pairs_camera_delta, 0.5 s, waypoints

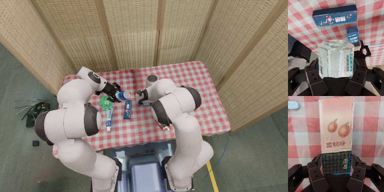R 53 41 1323, -1 48 88, 13 87 -48, 60. L -166 5 1123, 69 48 55, 21 -85 48, 64. Camera 1202, 1 -49 -87

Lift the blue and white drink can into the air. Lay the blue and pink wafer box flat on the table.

R: position x=+2 y=-5 z=-16 rotation rx=-0.3 ry=-0.3 rz=-0.1 grip=+25 | L: position x=+1 y=-3 z=+2 rotation rx=+0.1 ry=+0.2 rz=+0.2 grip=-40
